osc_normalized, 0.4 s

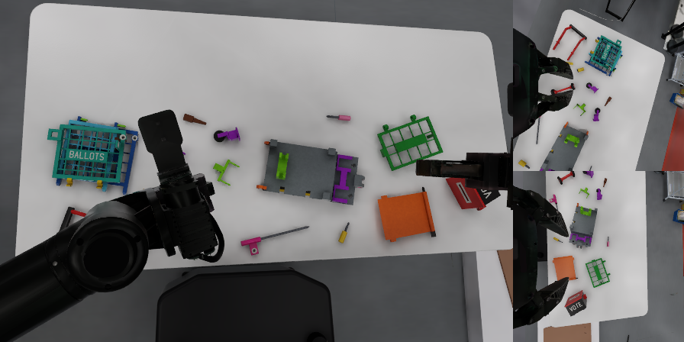R 407 -260 234, 22 -1 -97, -1 -100 1, 96. L 380 215 157, 25 8 -97, 31 -95 0, 32. Camera 300 194 843, 15 -18 -97, -3 -98 18

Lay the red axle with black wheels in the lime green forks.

[0.000, 0.000, 0.000, 0.000, 0.000, 0.000, -1.00, -0.127, -0.102, -0.262, 0.001, -0.001, 0.229, 0.43]
